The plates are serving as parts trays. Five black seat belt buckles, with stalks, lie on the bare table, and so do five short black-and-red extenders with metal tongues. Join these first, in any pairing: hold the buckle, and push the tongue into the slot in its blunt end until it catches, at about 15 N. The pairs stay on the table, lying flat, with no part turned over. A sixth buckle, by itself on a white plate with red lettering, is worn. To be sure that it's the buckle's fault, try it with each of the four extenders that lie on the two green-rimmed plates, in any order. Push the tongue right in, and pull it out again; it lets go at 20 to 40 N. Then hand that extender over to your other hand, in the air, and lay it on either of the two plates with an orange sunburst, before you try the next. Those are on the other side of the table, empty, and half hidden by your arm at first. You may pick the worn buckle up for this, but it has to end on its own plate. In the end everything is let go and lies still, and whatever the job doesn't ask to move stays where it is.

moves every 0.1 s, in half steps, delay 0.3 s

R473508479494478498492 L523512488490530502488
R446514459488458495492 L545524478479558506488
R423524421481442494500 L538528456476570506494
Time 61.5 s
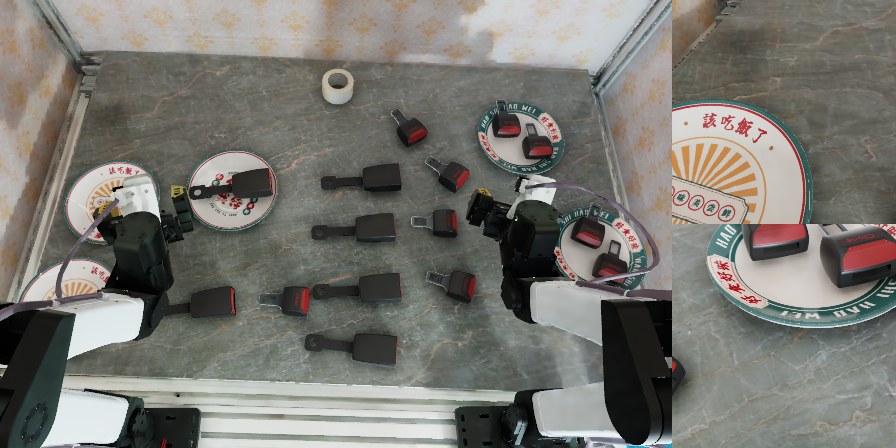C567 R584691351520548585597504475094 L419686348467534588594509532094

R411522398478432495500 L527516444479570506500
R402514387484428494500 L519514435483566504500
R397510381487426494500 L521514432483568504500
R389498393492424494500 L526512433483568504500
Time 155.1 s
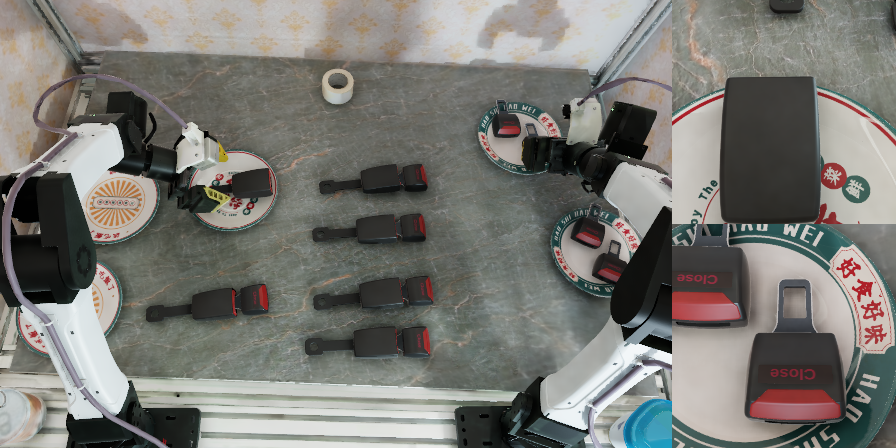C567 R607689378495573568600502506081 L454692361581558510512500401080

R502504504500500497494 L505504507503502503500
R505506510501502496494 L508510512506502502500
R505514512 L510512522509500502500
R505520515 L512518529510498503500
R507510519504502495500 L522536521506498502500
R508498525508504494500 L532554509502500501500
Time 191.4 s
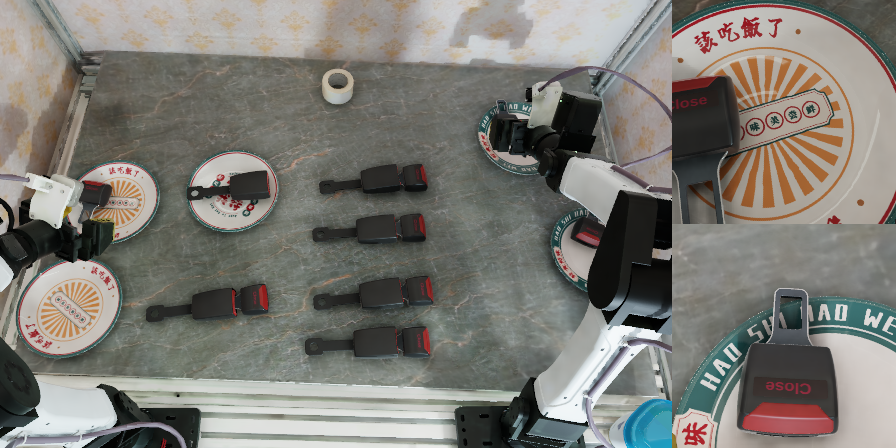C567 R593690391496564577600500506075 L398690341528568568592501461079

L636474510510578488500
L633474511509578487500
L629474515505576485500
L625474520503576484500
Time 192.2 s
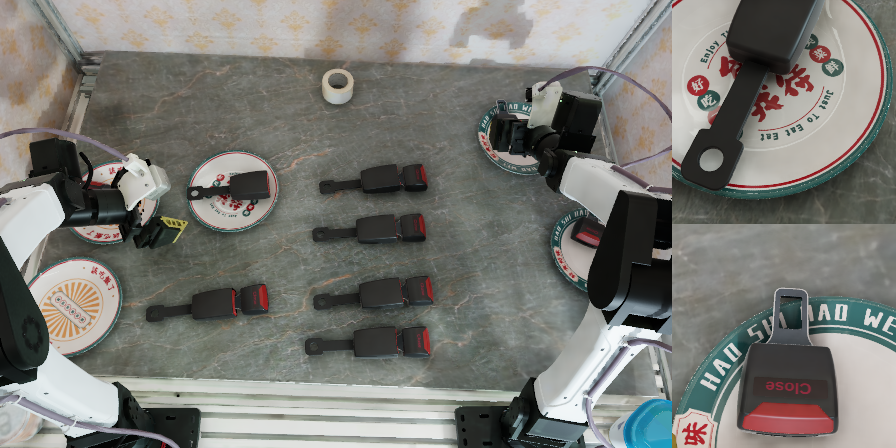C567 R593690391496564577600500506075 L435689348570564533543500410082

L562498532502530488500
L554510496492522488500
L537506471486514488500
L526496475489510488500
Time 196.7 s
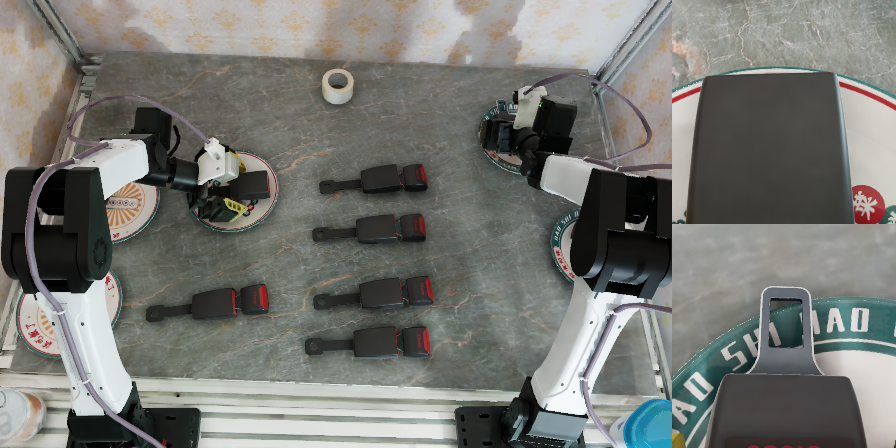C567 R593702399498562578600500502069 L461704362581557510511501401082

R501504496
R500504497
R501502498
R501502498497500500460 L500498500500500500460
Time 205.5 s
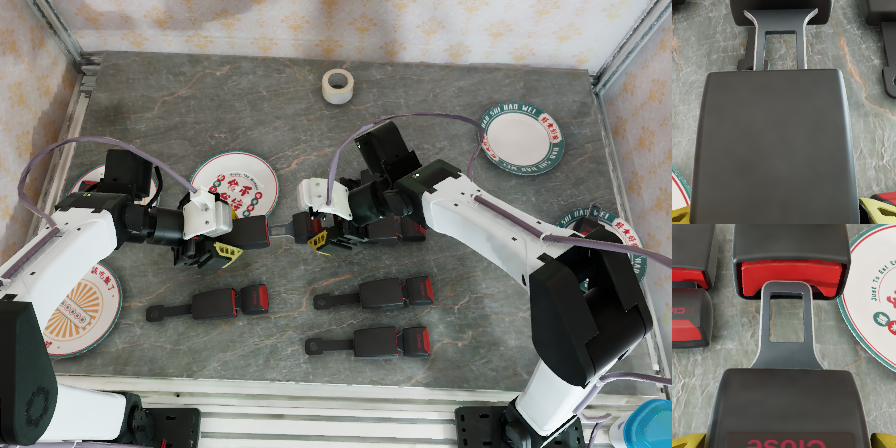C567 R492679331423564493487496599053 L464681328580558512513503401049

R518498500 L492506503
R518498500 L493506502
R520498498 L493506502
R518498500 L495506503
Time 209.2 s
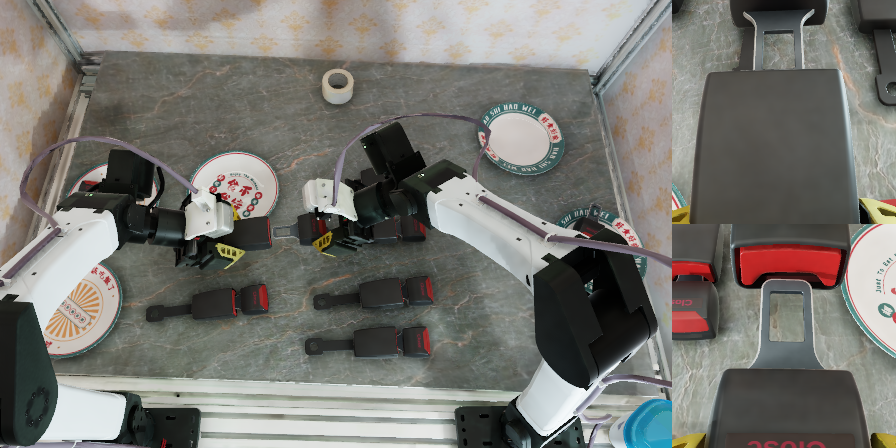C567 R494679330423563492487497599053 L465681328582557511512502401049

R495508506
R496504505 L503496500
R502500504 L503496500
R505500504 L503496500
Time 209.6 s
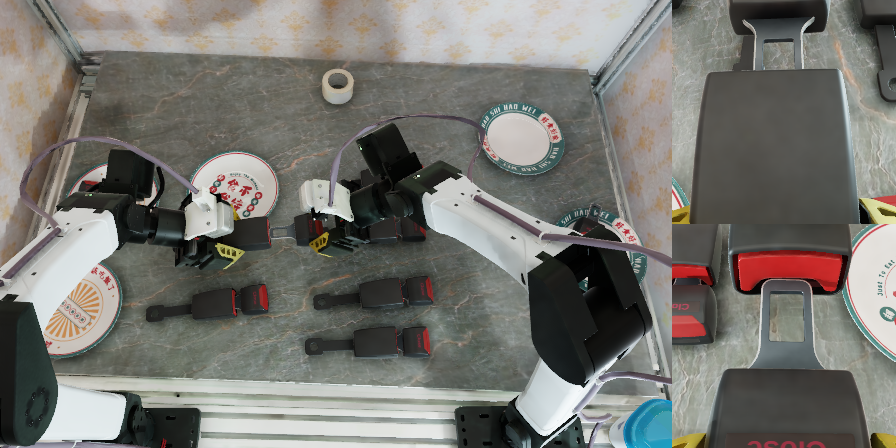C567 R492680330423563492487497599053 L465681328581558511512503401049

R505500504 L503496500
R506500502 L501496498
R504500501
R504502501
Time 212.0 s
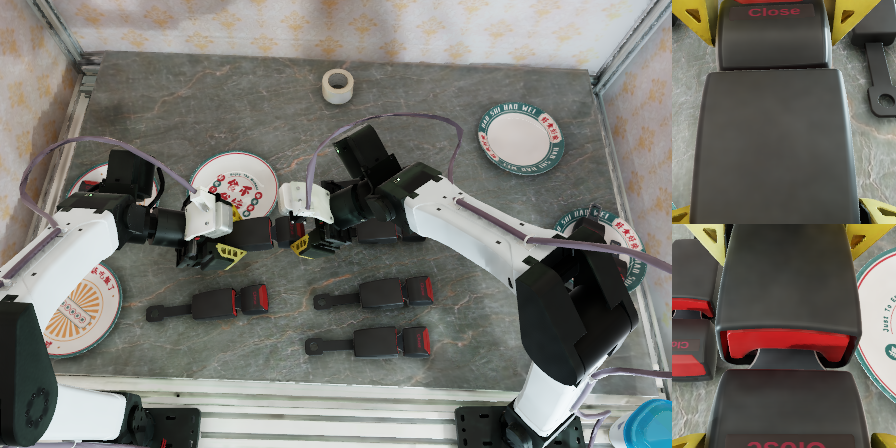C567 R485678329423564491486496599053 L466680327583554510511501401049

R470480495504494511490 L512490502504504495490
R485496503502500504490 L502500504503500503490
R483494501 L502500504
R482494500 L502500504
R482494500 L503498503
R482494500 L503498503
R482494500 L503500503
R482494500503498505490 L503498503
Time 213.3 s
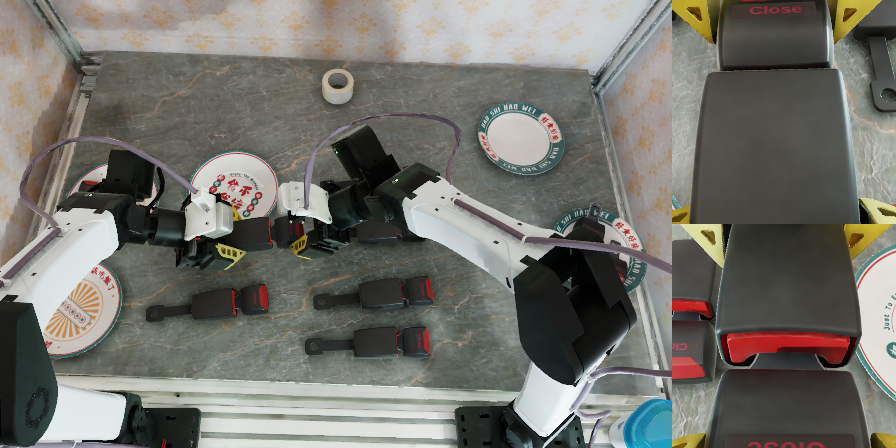C567 R485679329424564492487497599053 L466680327582556510511502401049

R490486499503496505490 L507492501502502494490
R490488499503496505490 L508492499502502494490
R490488499503496505490 L508492499501502493490
R490488497503496505490 L508492499500502494490
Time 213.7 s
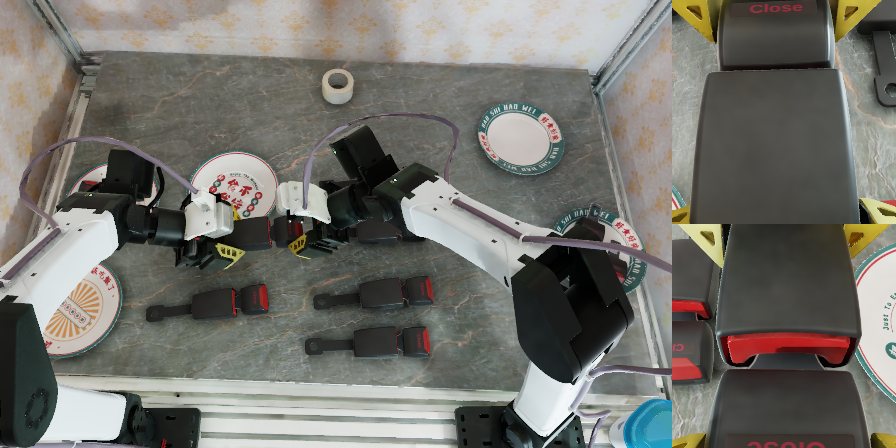C567 R484679329424564492487497599053 L465681328582557511512503401049

R490488497503496505490 L508494497500502494490
R490488497503496505490 L508494497500502494490
R490488497503496505490 L507494498500502494490
R491488498503496505490 L507494498500502494490
R521508510498506493490 L486506501498496506490
R551530520494516479490 L462520504496488517490
R576542525479524466490 L445530509515482531490
R600554530464530456490 L427538511535476543490
R620570526486534451490 L421548503480476538490
R644588528515538445490 L415558501418478535490
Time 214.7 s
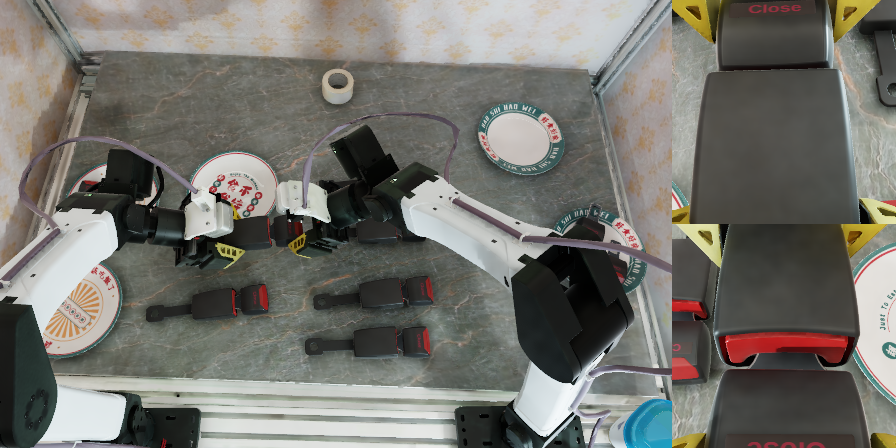C567 R484679330424565493488497599053 L465680328581557512512505401049

R648586529487544441490 L417564508463478540490
R645576524451542440490 L412562504532474548490
R646578514468538442490 L408556487499476544490
R653586520505538444490 L410556492431478538490
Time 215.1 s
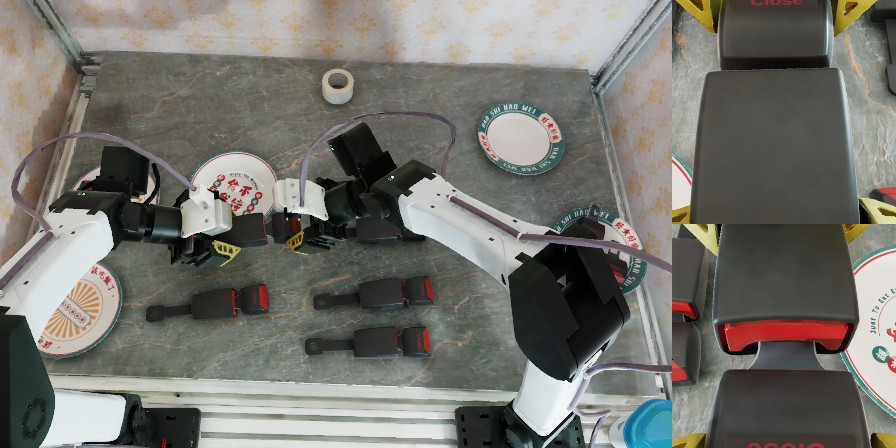C567 R484679331424565496488492599053 L464680329579561512514501401049

R660588531488544440490 L417564511463478540490
R654578523451542440490 L415564507531474547490
R628566507471530451490 L426546485501482535490
R590554484508516462490 L454520492442490516490
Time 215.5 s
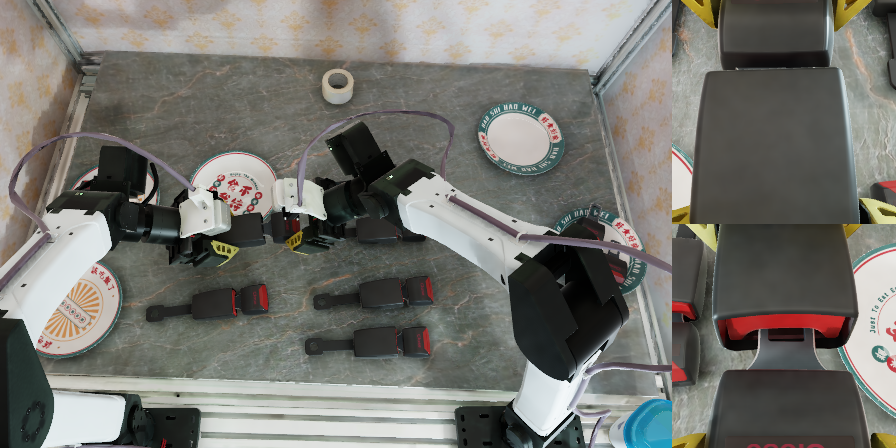C567 R486680332427568497490494599053 L462681330576564513516501401049

R571544460486510470490 L463514531484490515490
R556518469457510479490 L463526519546492526490
R545496494473510488490 L467530477527492521490
R550512485490508487490 L466516497490492515490
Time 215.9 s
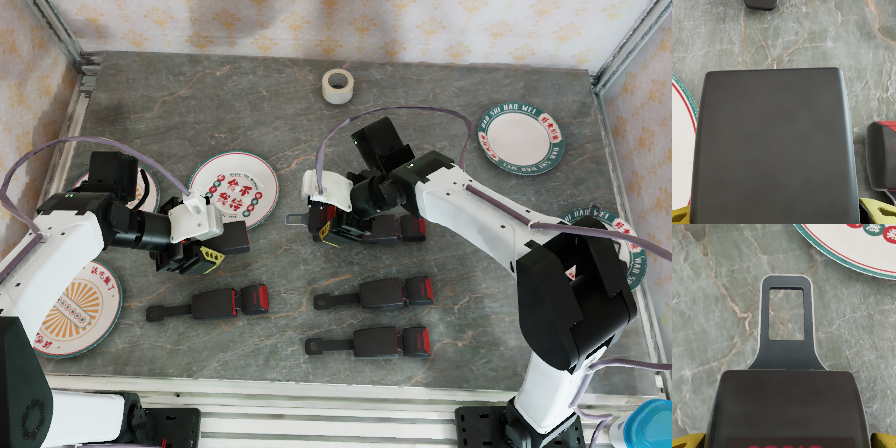C567 R499689337439580503504500600053 L455684329568572515522499402049

R562536464489506482490 L470508535481492510490
R561532465489506482490 L472518524480492512490
R554510483493508486490 L474524499482494511490
R551506486495508488490 L473526495484494510490
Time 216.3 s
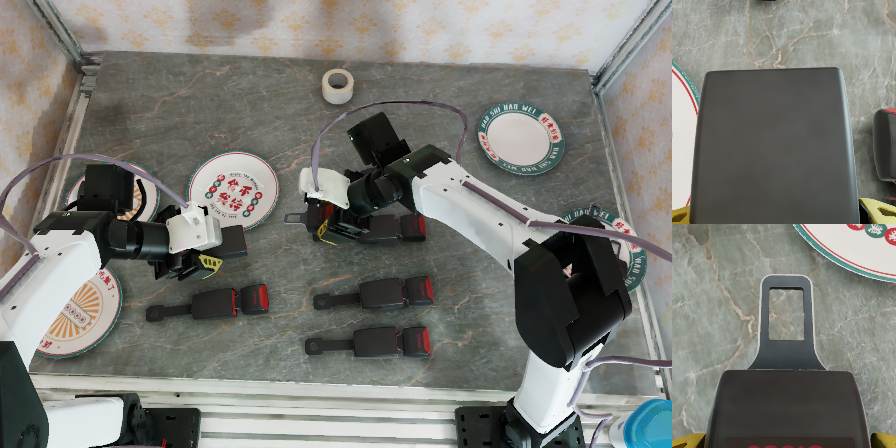C567 R498688338440580501504502600053 L454685327566572521522508403049

R553506484493508486490 L472524499485492511490
R554506483493508486490 L473522504488494511490
R547506482493506486490 L475520505491494511490
R539506486492504488490 L478516505494496510490
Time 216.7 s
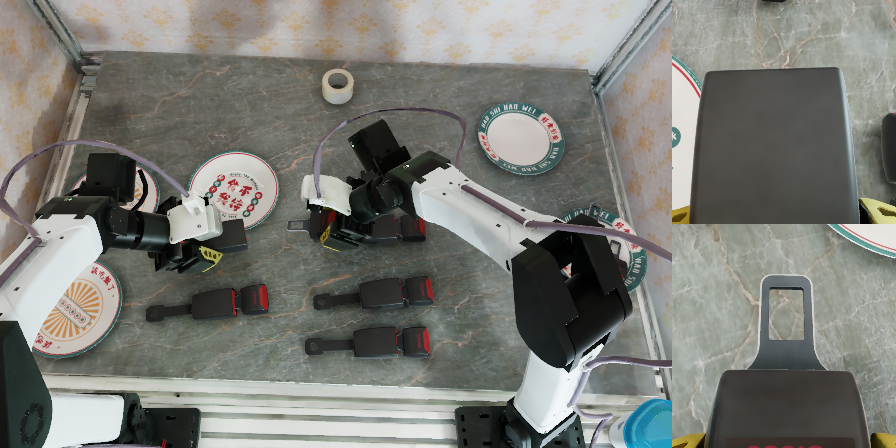C567 R499689337441581500504503600053 L454685328566572518522504403049

R526510485492502491490 L486510501498498509490
R516512485492500494490 L493506499
R508508488495498496490
R502502494
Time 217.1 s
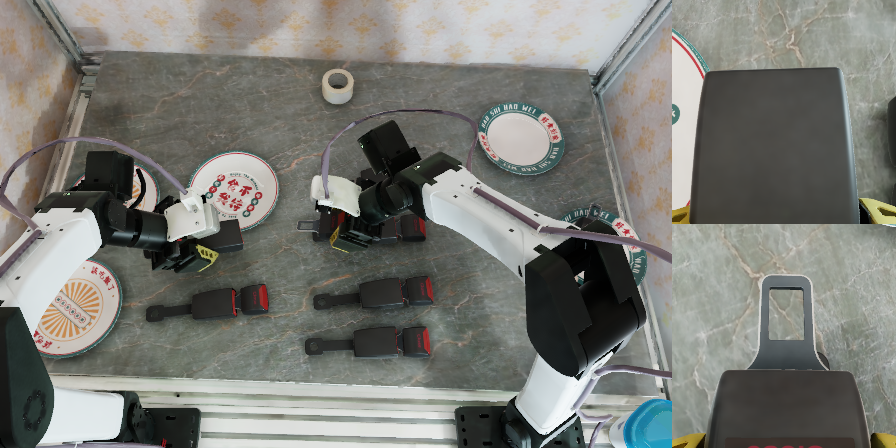C567 R503689336444583502508503600053 L451687329564575517525501403049

hold
hold
R497498503
R497498503
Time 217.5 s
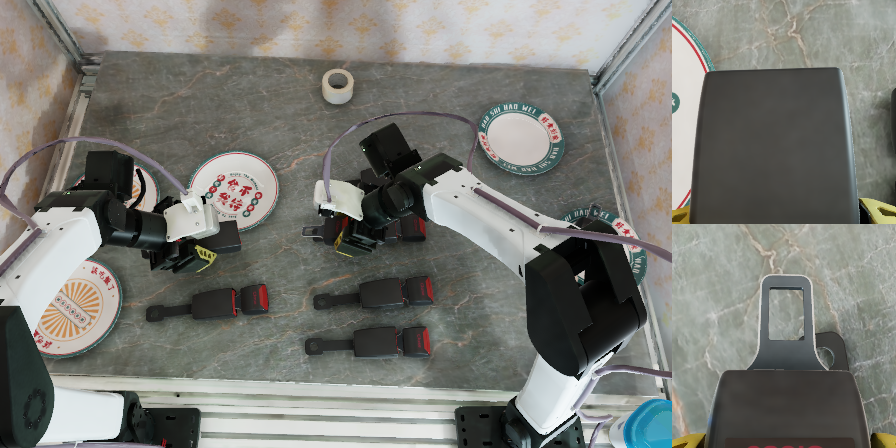C567 R505690334446584499508506600053 L451688328562577517525501403049

R499498502
R499498502
R497498500
R496474483502484507490 L507492504510508485490
R494450464502466513490 L513486506519516472490
R497444448503452521490 L520496535513516464490
R499444439504444527490 L528512560505514460490
R482458453499440528490 L537518595501512464490
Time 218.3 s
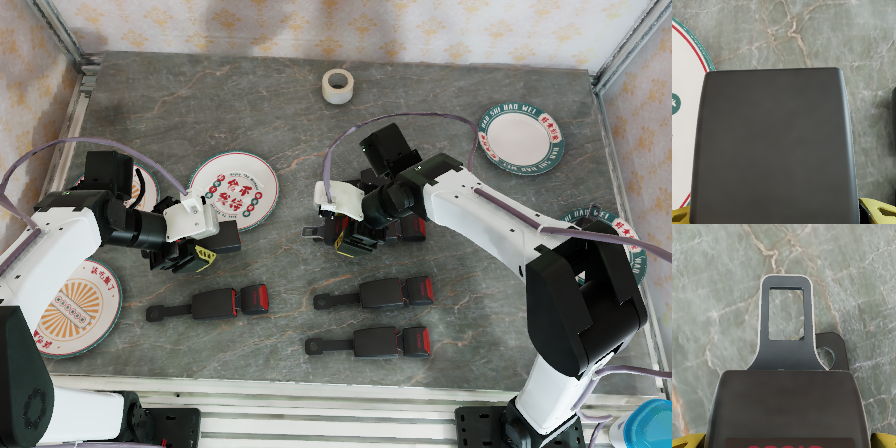C567 R505689333446584499504504600053 L450687329563576517523503403049

R466470466492436528490 L541506619504510467490
R431480507491440526490 L546492634513512472490
R408502534489446522490 L550488635516512475490
R406518543489456517490 L551500609515512479490
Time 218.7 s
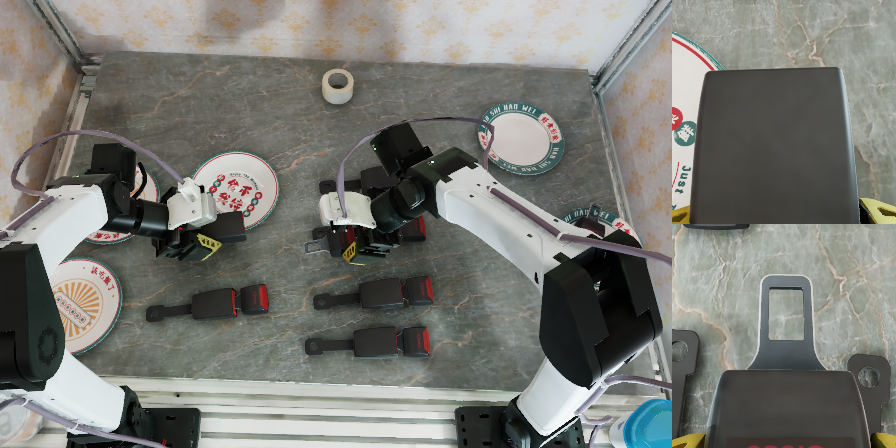C567 R506682327441579487479501598053 L452693338573567512519497402049

R408520537488464514490 L546514584510510482490
R425520523491474511490 L535524543503508484490
R440526515491482508490 L525528516499504486490
R467530493485488503490 L521520497495504488490
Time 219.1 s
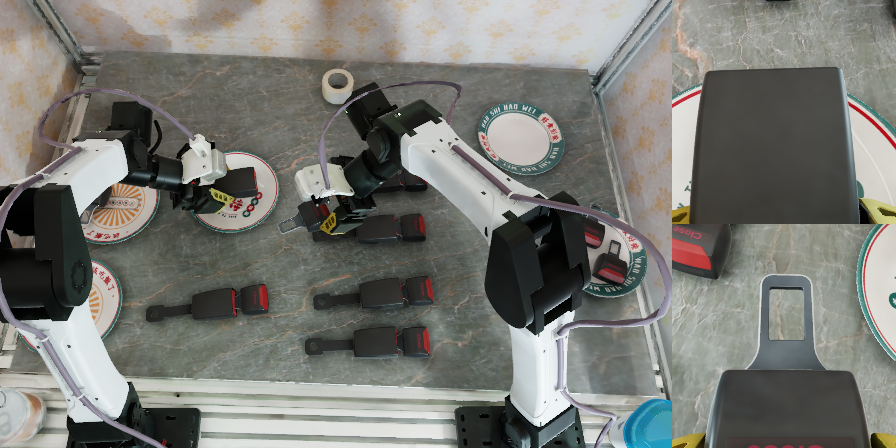C567 R493680339437574476457493590053 L456694360578561514514505401049

R477532483483492501490 L521514494495504488490
R485532474482494500490 L522508493495504488490
R485528474482494500490 L521504494498502487490
R485528477483494501490 L521500494498502487490
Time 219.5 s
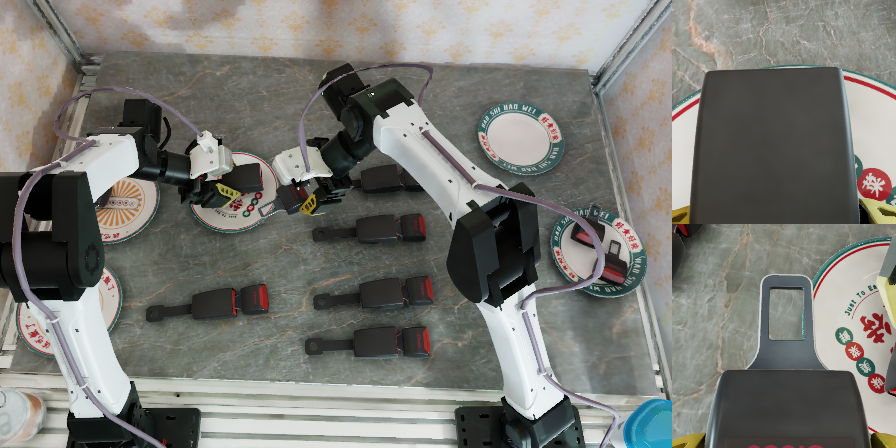C567 R486679345436572474451488586053 L458699363579560513513504401049

R484528479483496501490 L521498494498504487490
R487526481486496501490 L521500491496504489490
R490516487490498499490 L521500491496504489490
R495504493 L518500491496502489490
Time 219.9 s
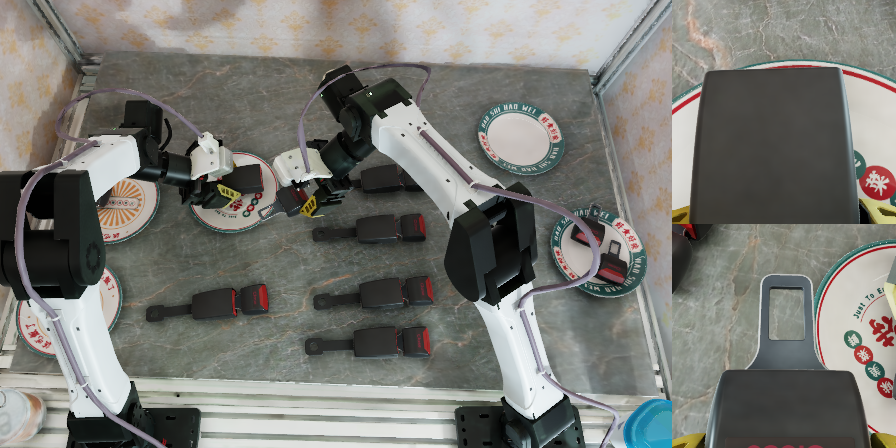C567 R485680344437572471450490586053 L458700364579560513513504401049

R497496500 L514502493497502492490
R500496503 L507504495
L502506494
L500506494
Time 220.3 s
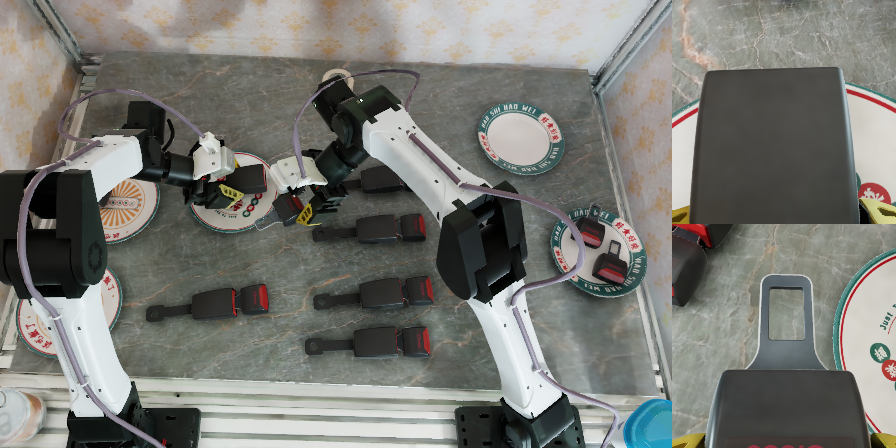C567 R484684342437570466448495585053 L460699363581557512512504401049

L500504494
hold
hold
hold
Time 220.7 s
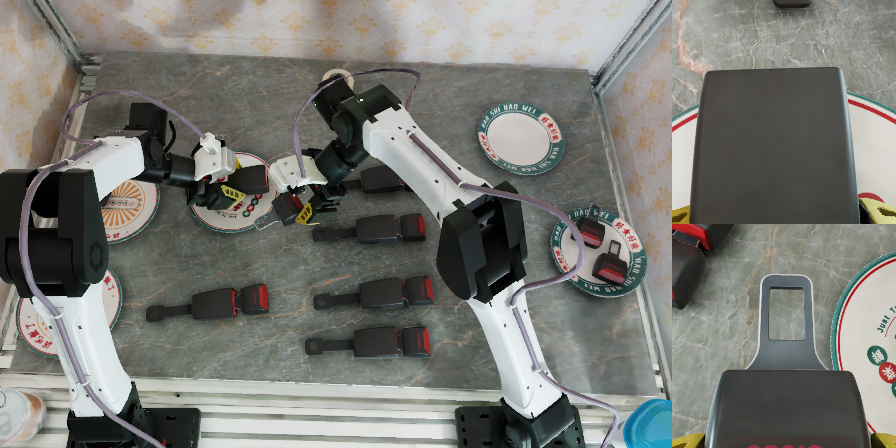C567 R484683342437570466448495585053 L460700363582556511512502401049

hold
L499508502
L499516502
L499516502502500501537
L500514500499500502537
L498510499499500502531
L494518498498498506500
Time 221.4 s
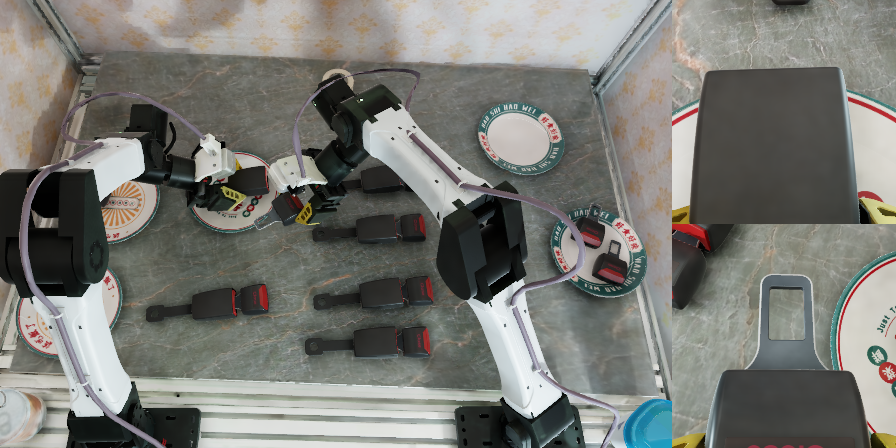C567 R484683342437570466448495585053 L460701362582555511512502401051

L491522498497498510500
L491524498497498510500
L491524495494498510500
L489490491491496511500
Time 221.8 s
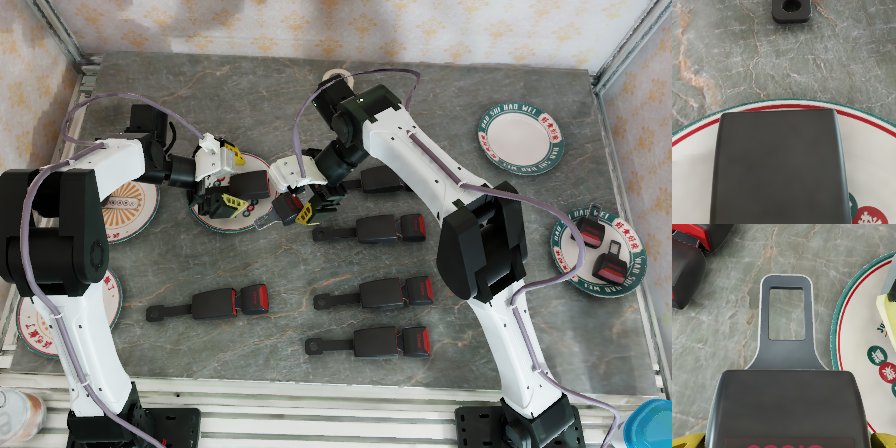C567 R484683342437570466448495585053 L461699363585552512511504401084

L489456485487496510500
L485418495497492510500
L482380511511490509500
L474372494521480510500
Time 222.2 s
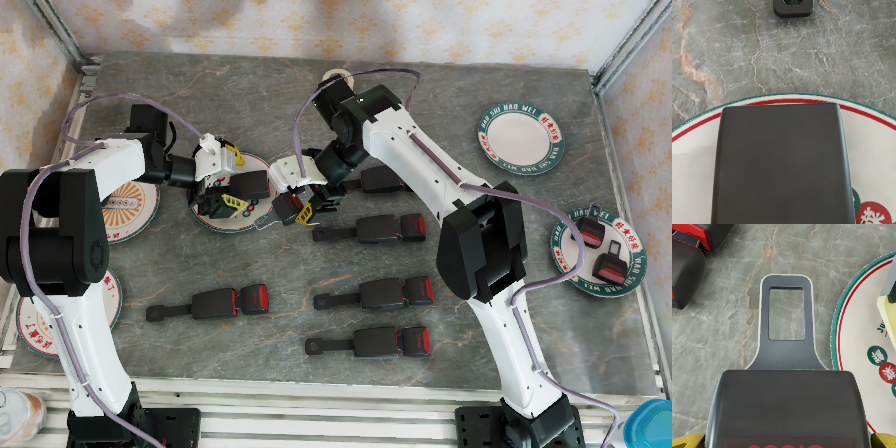C567 R484683342437570466448495585053 L461700363584553512512504401084

L466384466519472508500
L468428420505462510500
L468464405498456509500
L469482429498442512500
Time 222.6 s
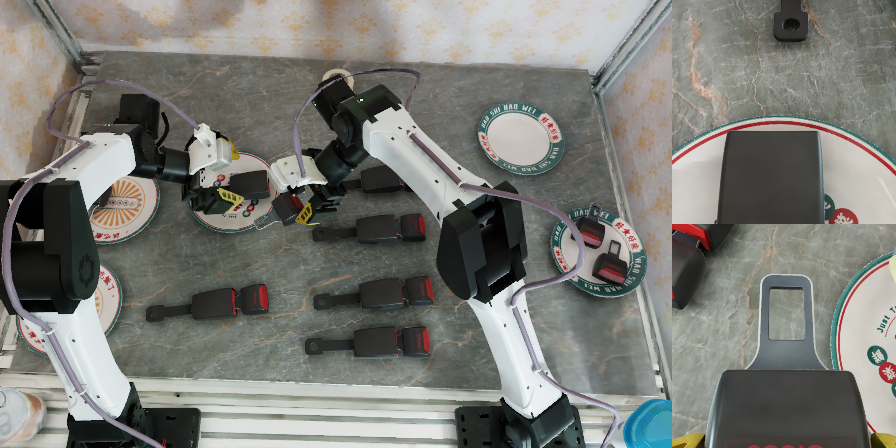C567 R484683342437570466448495585053 L460689360582556515516503401084

L468482457500430513500
L511474475507440511476
L552470476512454508476
L579470506513474503486
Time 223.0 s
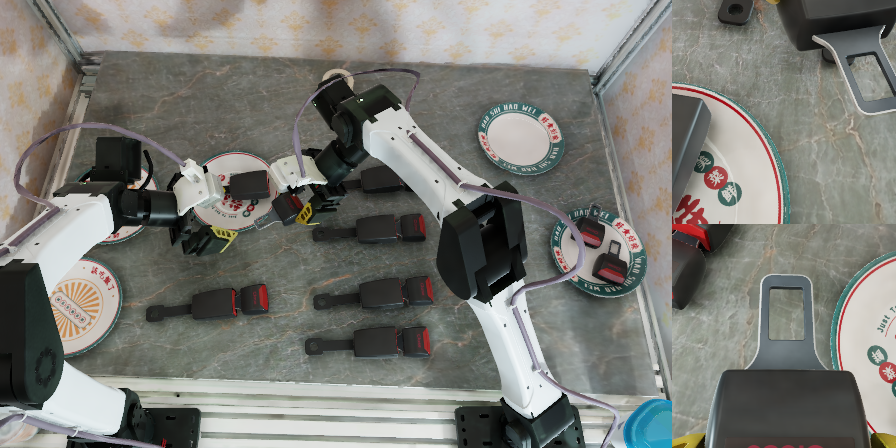C567 R484683342437570466448495585053 L457686339575561526535497407084

L578472541513482500500
L553482555512486502500
L536494547507490504500
L516482543512492502500
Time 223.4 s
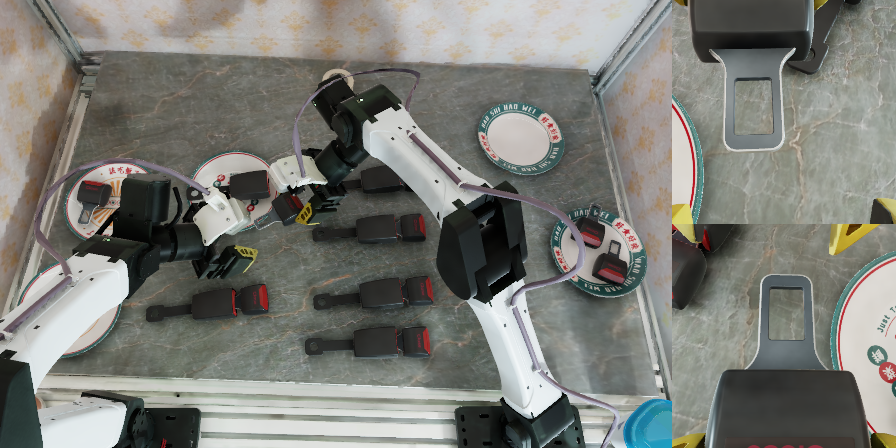C567 R484683342437570466448495585053 L468686330568565534548497412061

L506470542516492500500
L502464544518492500500
L502462544518494500500
L502462541518494500500
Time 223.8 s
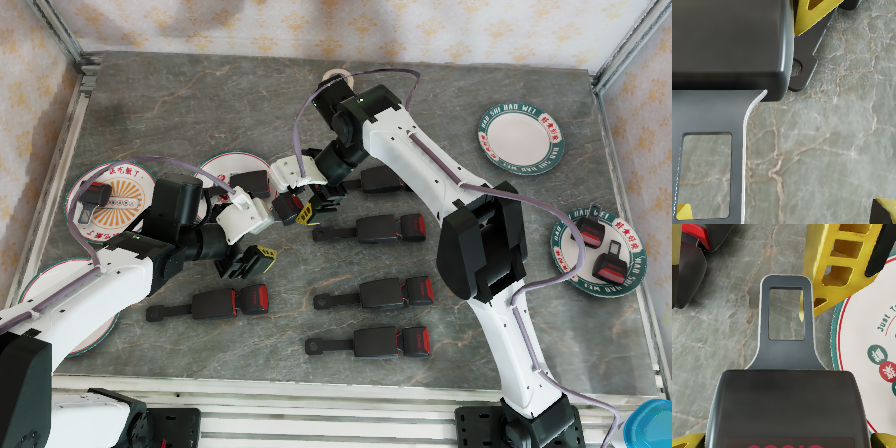C567 R484683342437570466448495585053 L474690331566568532549493413060

L502464541518496500500
L501470533516496500500
L499482520511498499500
L498492509506498500500
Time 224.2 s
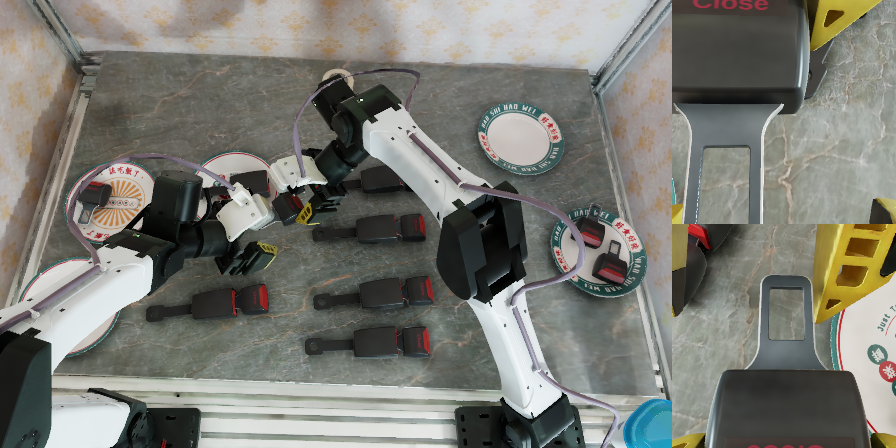C567 R484683342437570466448495585053 L474688333566567535550495414060

L499496504
hold
hold
hold
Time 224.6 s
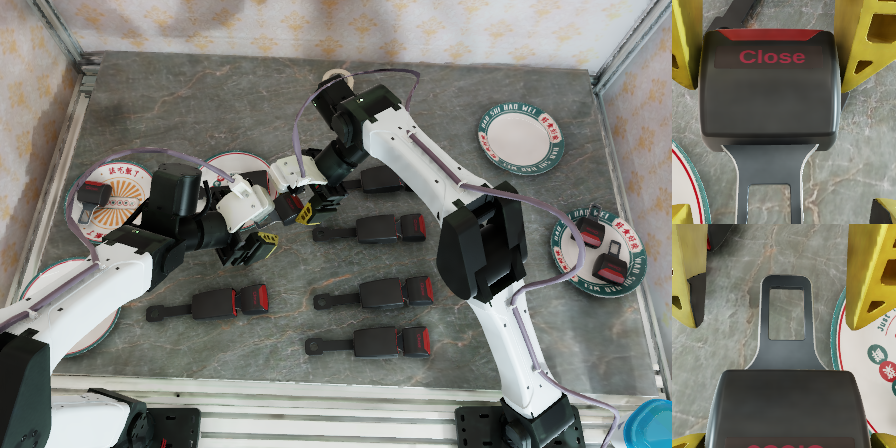C567 R484683342437570466448495585053 L474686336566564539551500414060

L498498499500500500460
L498498499500500500460
L498500499500500500460
L500498497500500500479
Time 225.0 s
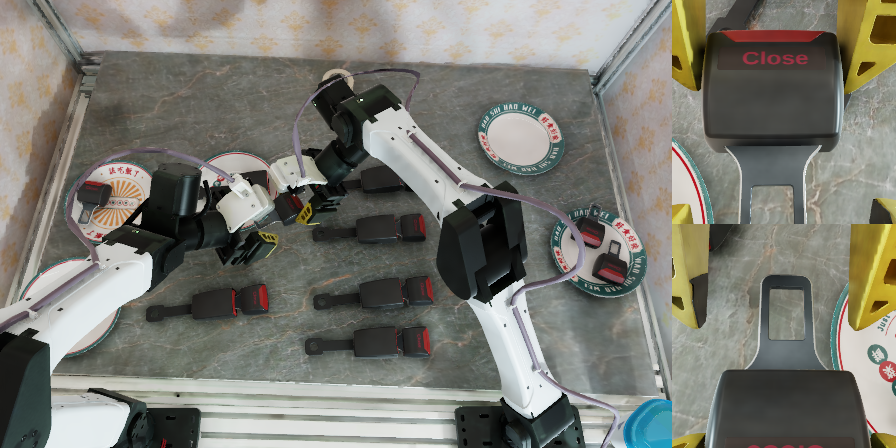C567 R484683342437570466448495585053 L474686336566564539551500414051

L500498497500500500480
L500500497500500500480
hold
R500500500502500501528
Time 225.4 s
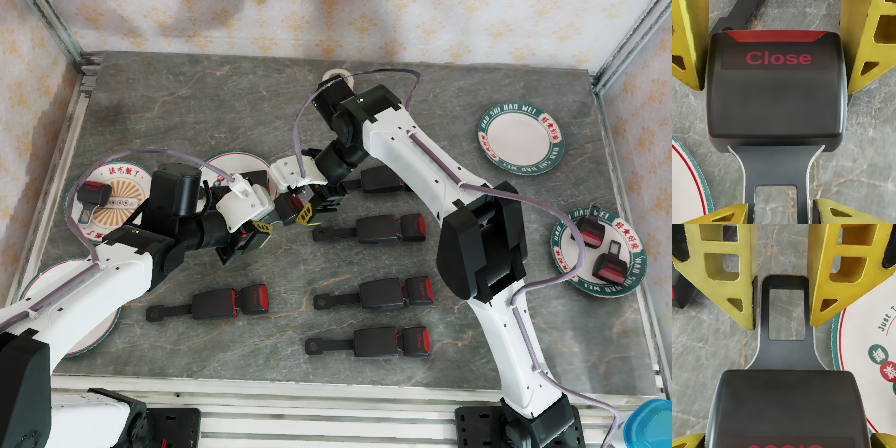C567 R484683342437570466448495585053 L474686337565564540552500414021

R500500500502500501528
R500500500500500500523
hold
hold
hold
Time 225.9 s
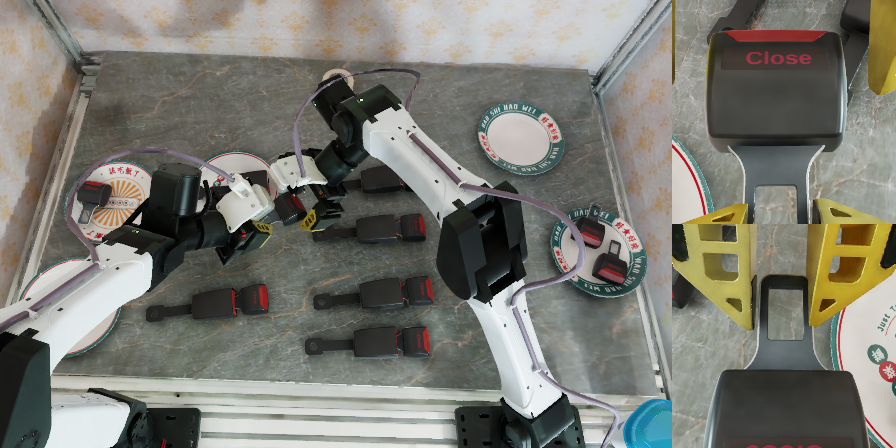C567 R484683342437570466448495585079 L474686337565564540552500414021

R504480517506504505500 L483496480500502500490
R508462533513506509500 L466492463500506500490
R519460540517514511500 L433500446497496500490
R530456544518522513500 L408514438492486501490
R552454528515534510495 L390524432493474499490
R559450517515540510495 L384524433496468499490
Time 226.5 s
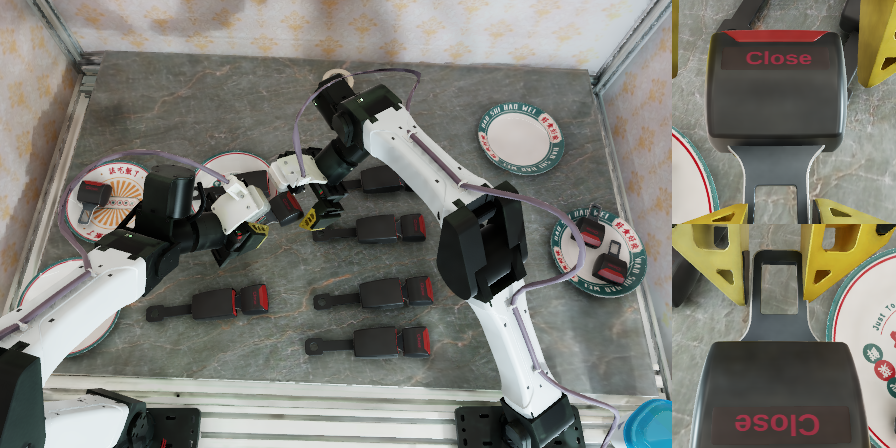C567 R484683343436570468449493586079 L471683335565563542553502415021

R569454499512546510500 L371524461498458499490
R572458493513550509500 L363524491500450500490
R580468484511554509500 L354522520501444498490
R585474480509558508500 L348520533503440500490
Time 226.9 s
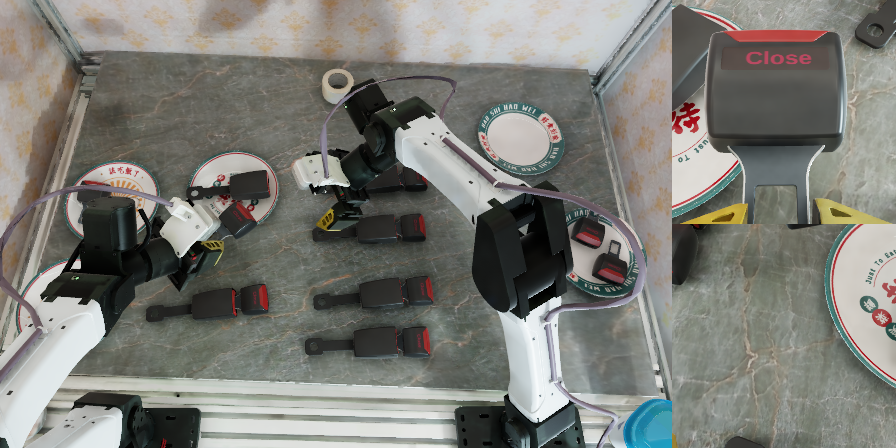C567 R494682342432569478463494593075 L451684328554563555569503428021

R595478475509562508500 L353510556506440500490
R601480471509564505500 L357512572506440500490
R609484467507566504500 L378512591507452501490
R614488468506566502500 L390496611515462505490
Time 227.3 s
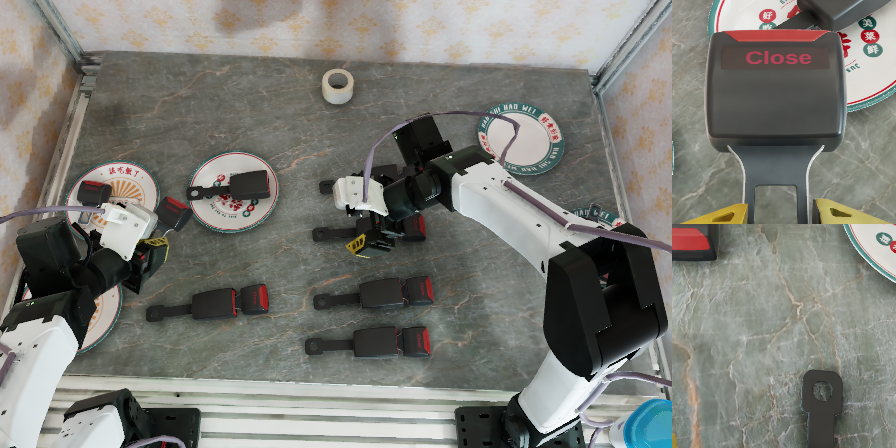C567 R510682332428569494488497599075 L426686330533562571589504455021

R621494472503568503500 L421514593515476505490
R626500473502568501500 L448542561509484502490
R624500474502566501500 L472556526502490501490
R621500472502564501500 L484554510498494499490
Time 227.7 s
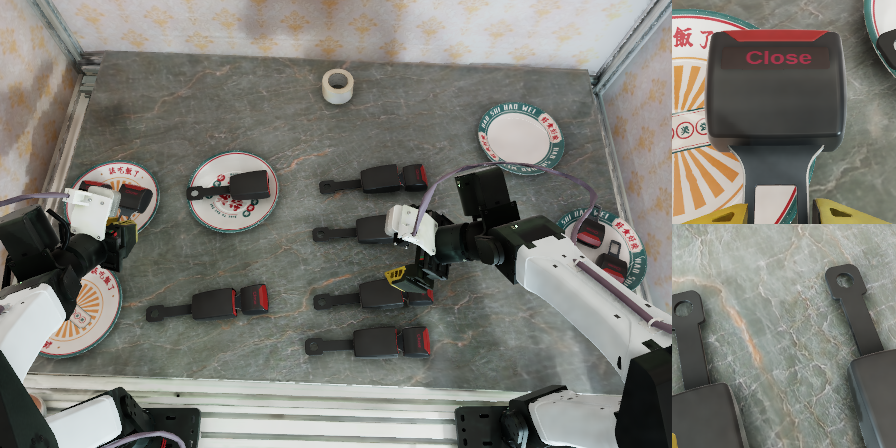C567 R529682320430570516521499598075 L409692340517564575597501477021

R618502472502560501500 L490544499497496500490
R619506468502560501500 L494544492494496498490
R621506472503560500500 L495536490494496498490
R621502475504560498500 L495530490
